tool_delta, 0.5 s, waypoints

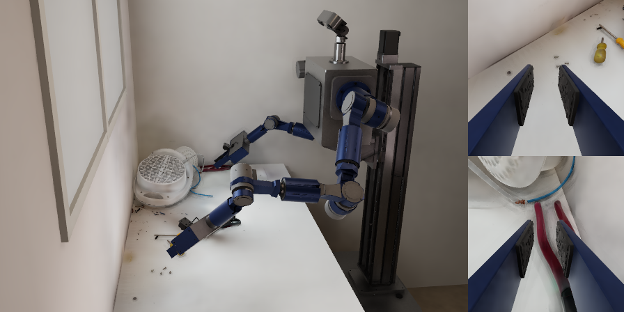R -73 816 2144, -74 65 17, 7 -18 98, 24. L -160 727 1239, -60 70 40, 55 0 84, 26. Camera 858, 0 34 94, 100 0 0

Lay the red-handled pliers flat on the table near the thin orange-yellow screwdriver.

R497498506500500500498 L499502501500500500499
